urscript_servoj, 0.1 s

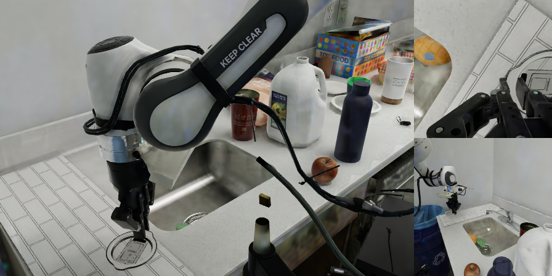R joints 26 26 9 -107 -6 130 18, 519 349 75, -4 -3 -100, -34 94 -1, 16. Camera 116 714 550, 50 -72 -47, -82 -57 0
servoj([0.4490, 0.4524, 0.1553, -1.8667, -0.0966, 2.2692, 0.3132])
rq_move(210)

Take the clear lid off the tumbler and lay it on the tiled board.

servoj([0.4668, 0.5152, 0.1556, -1.8445, -0.1168, 2.3493, 0.3354])
rq_move(254)
